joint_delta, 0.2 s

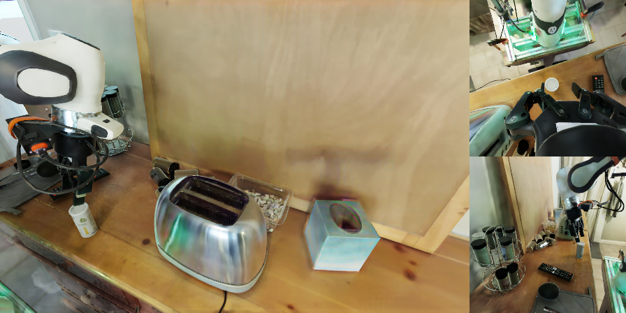R joints -2 -27 -9 -154 -2 106 7, 269 -47 127, -32 9 -94, 26 97 1, 69. Camera 81 -555 536, 74 34 -57, 45 -89 5

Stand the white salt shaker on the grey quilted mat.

R493528489523486498479501
